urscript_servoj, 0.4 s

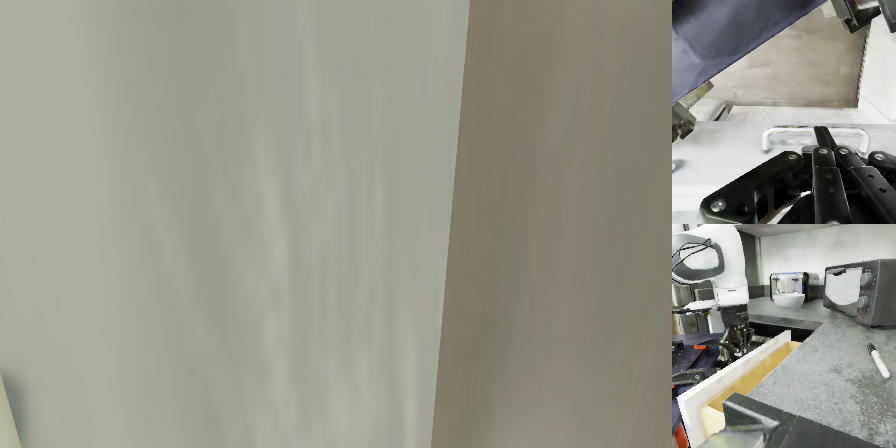R joints 25 21 -28 -171 -35 195 65, 279 17 -76, 2 -2 -100, 55 83 0, 0. Camera -134 547 546, 64 -60 -47, -68 -73 0
servoj([0.4378, 0.3682, -0.4969, -2.9815, -0.6145, 3.3979, 1.1392])
rq_move(255)

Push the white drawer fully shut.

servoj([0.4155, 0.6832, -0.4003, -2.8726, -0.5259, 3.6008, 1.1600])
